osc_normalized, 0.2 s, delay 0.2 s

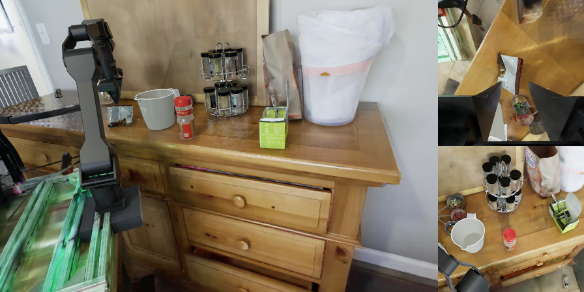R 51 422 104, 1 11 -99, 13 98 11, 48. Camera 134 -593 347, 25 85 -46, 94 -32 -9

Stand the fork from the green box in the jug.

[-0.002, 0.006, -0.003, 0.000, 0.000, 0.000, -0.11]
